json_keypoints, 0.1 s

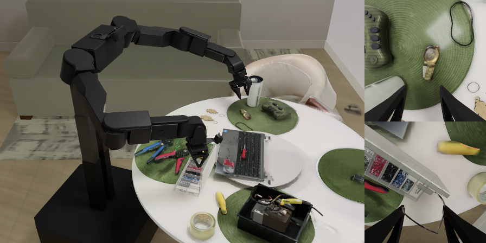R 531 -235 169, 4 -1 -100, 58 -81 4, 53. L 577 423 118, 34 -8 -94, -66 -73 -18, 46. Camera 909 -1469 1244, -28 78 -56, 94 34 0
{"right": {"points": [525.9, -232.7, 288.5, 509.7, -204.8, 167.3, 552.5, -264.2, 170.0]}, "left": {"points": [536.7, 432.4, 230.4, 555.4, 398.7, 112.0, 599.2, 447.0, 123.7]}}

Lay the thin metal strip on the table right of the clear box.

{"right": {"points": [509.5, -254.7, 290.9, 497.7, -224.2, 170.5, 534.4, -282.3, 171.8]}, "left": {"points": [536.7, 432.3, 230.4, 554.8, 398.1, 111.8, 599.7, 447.6, 123.8]}}
